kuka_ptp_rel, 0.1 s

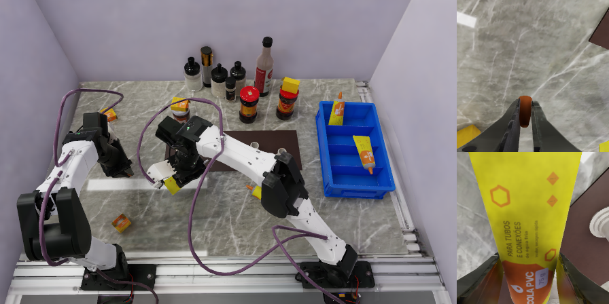R joints 55 137 133 -74 -10 -73, 286 113 92, -4 27 -96, 77 63 14, 41. L joints 7 84 59 -46 8 -22, 291 303 92, 33 -11 -94, 41 -88 24, 11. Camera -181 1 957, 53 -1 -85, -1 -100 0

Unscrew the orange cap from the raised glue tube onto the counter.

R: PTP_REL {A1 0.60, A2 0.39, A3 -0.13, A4 0.37, A5 -0.29, A6 -7.27}
R: GRIP(0.0)
L: GRIP(0.0)
